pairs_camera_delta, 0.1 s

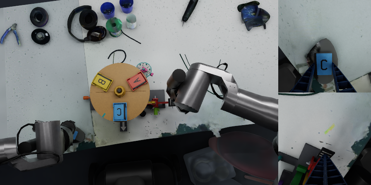R 139 37 782, -2 17 99, 53 84 -14, 0. L -288 177 814, -17 12 98, 35 -92 17, 39. Camera 859, 0 -17 -99

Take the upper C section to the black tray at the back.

L: position x=+0 y=+0 z=+0 rotation rx=+0.0 ry=+0.1 rz=+0.0 grip=+13
